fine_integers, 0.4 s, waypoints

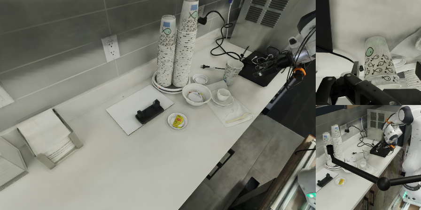R 476 -251 119, 62 27 -74, -31 95 8, 88. Camera 269 607 620, 50 -43 -75, -63 -78 3
47631,-25093,11877,-3498,23938,2459,8780

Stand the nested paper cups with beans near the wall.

48624,-26409,11277,-4219,21535,2466,8780
